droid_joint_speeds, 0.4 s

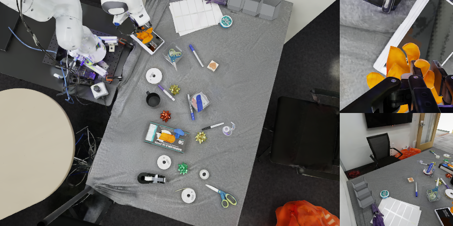R joints 20 -26 19 -172 13 147 18, 252 174 164, 1 -1 -100, -12 99 -1, 19. Camera 601 -371 1312, -4 12 -99, 96 30 0

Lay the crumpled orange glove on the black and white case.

[-0.04, 0.43, 0.18, 0.00, -0.07, 0.43, 0.20, 1.00]
